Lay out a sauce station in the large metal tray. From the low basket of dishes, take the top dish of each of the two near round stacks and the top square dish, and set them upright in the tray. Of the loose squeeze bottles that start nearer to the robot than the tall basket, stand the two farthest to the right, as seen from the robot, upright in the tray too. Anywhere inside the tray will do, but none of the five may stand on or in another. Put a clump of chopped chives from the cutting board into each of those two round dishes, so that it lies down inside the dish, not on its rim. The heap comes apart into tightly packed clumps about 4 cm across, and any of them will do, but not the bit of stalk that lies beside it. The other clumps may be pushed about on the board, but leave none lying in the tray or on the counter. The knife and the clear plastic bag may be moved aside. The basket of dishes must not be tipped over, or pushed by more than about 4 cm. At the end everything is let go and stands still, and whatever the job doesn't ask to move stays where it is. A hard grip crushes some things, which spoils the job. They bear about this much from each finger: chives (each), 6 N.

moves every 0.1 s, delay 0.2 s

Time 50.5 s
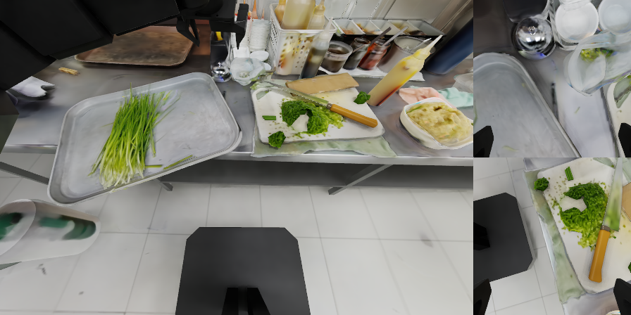C560 R583525304445582517530500595099e647513235 L489549364506590542599501485099e422511312

B520498500
B520498499
B520498499
B520498499
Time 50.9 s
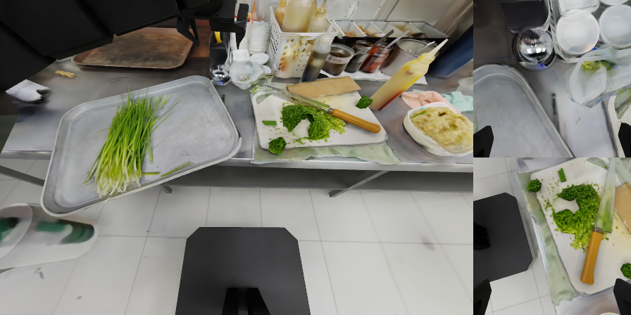C559 R581522301445582518531500595099e645510232 L488546362506590542599501485099e420508310

B520499499
B520499500
B520499499
B520498499
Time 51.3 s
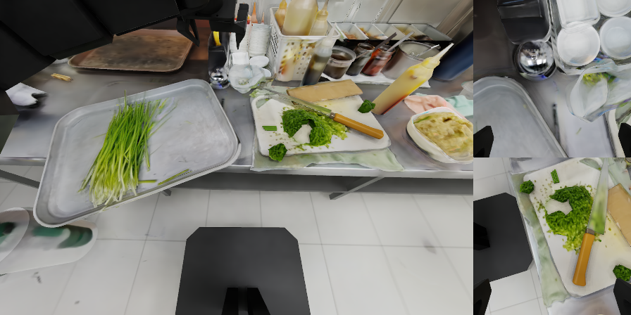C559 R585522303445582517530500595099e650510235 L491545363506590542599501486099e424508311

B520498500
B520498499
B520498499
B520498499
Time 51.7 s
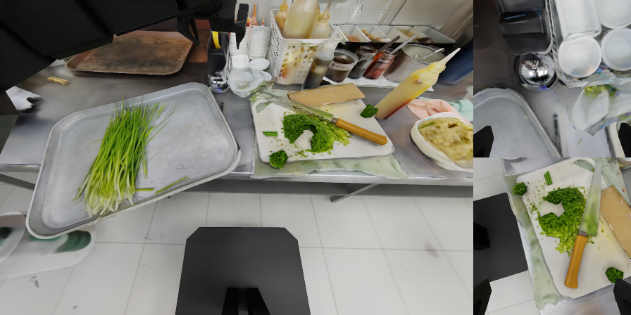C559 R584522301445582517530500595099e648510232 L490545360506590542599501486099e422508308

B520498500
B520498499
B520498499
B520498500
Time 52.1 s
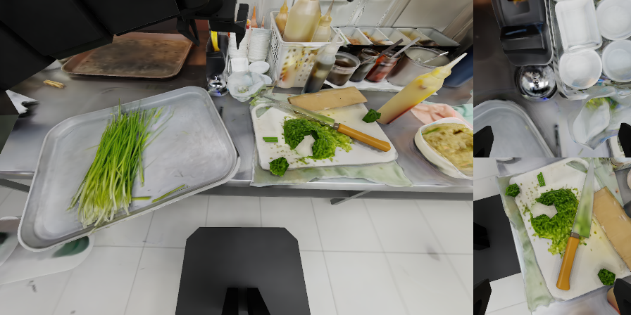C560 R583520301445582517530500595099e647508232 L489543361506590542599501485099e422506309

B520498499
B520498499
B520498499
B520498499
